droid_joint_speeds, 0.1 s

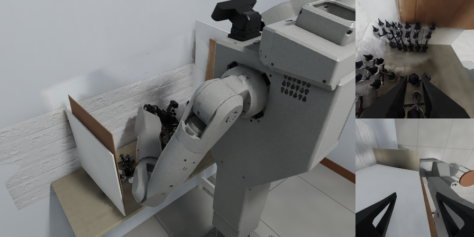R joints -14 -131 16 146 130 31 -52, 273 -315 409, 0 2 -100, -100 1 0, 89. L joints 17 24 -34 -97 -8 22 72, 485 -40 128, -9 -78 -62, -99 13 -2, 32. Camera -420 715 965, 63 -53 -56, -65 -76 0

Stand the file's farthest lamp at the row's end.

[0.00, 0.00, 0.00, 0.00, 0.00, 0.00, 0.00, 0.01, 0.00, 0.00, 0.01, 0.01, 0.00, -0.02, 0.00, 0.64]
